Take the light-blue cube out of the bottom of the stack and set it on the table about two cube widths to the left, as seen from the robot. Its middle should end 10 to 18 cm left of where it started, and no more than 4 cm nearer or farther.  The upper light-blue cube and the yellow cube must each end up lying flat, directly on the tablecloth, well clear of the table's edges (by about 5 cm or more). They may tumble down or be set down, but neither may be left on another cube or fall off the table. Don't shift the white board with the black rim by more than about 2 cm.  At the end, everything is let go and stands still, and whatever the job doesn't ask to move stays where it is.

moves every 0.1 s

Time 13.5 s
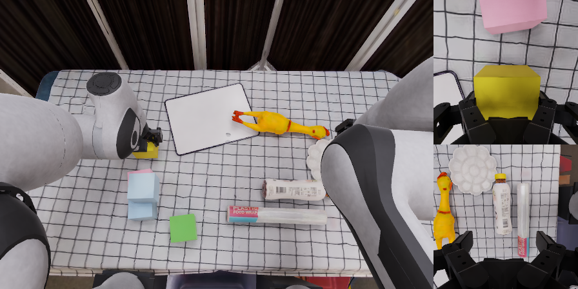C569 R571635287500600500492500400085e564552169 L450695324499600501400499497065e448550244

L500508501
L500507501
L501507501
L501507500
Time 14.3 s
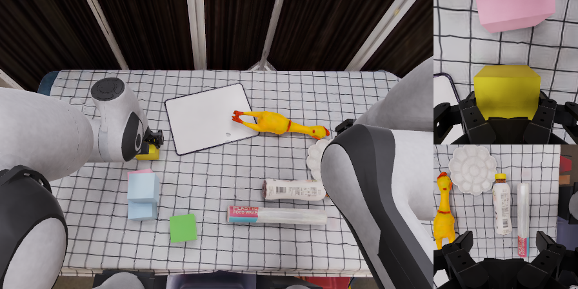C569 R571635287500600500492500400085e564552169 L450700324499600501400500497068e449552248

L500502500500500500520
L500501501500500500514
L500500501500500499506
hold
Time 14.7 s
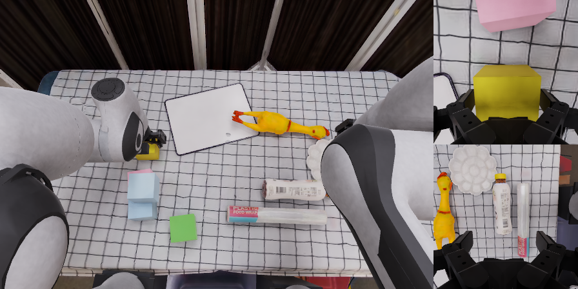C569 R571635287500600500492500400085e564552169 L450700325500600501400500497085e450552248

hold
hold
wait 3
L500487499
L500473499
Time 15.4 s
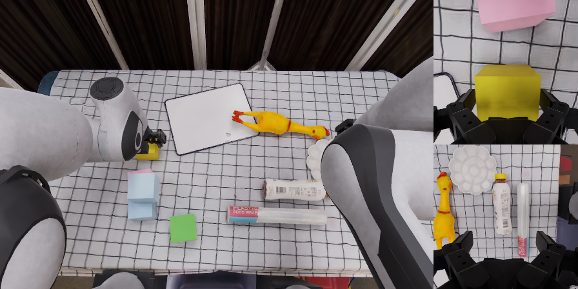C569 R571635287500600500492500400085e564552169 L451698325500600501400500497085e448551245

L500454493
L500446485
L503451471498500501500
L505458462
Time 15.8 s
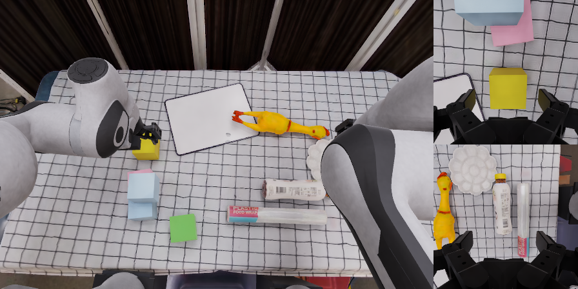C569 R571635287500600500492500400085e564552169 L452677317500600499400500497085e441545225

L506475461
L506486464499500500500
L504492465
L502494479
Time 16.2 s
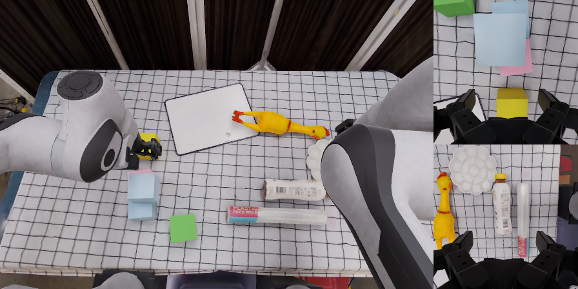C569 R571635287500600500492500400085e564552169 L454671303501600497400501498085e435544208

L502495478500499501500
L502500476
L504499473
L503497478
